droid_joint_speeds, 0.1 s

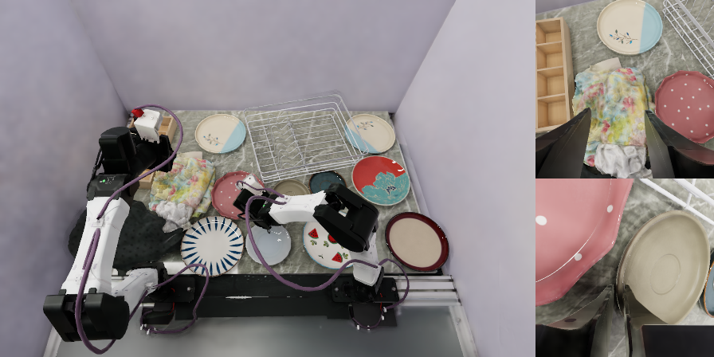R joints 58 114 64 -18 41 9, 285 -36 20, 71 -9 -70, 43 -72 54, 12. L joints 2 59 59 -27 16 8, 326 281 280, 87 -23 -43, -26 -97 0, 54. Camera -174 3 955, 52 -2 -85, -1 -100 2

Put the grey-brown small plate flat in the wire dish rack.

[-0.01, -0.02, -0.04, 0.03, -0.01, 0.00, 1.00, 0.00, 0.00, 0.00, 0.00, 0.00, 0.00, 0.38]
